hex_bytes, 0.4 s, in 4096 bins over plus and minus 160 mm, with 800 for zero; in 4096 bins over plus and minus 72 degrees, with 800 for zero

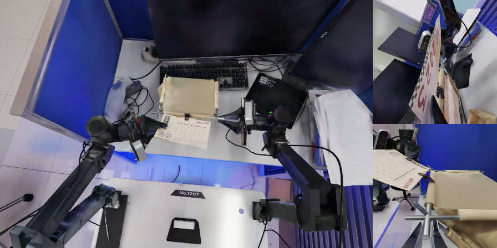R 127 657 220, -100 0 10, 10 4 99, 8. L -66 608 178, 99 -2 13, 7 90 -44, 11. Camera 906, 1 96 30, 100 -1 0

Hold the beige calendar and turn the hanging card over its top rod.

800800800800800800FFF6CA58988B8047FE37CE08
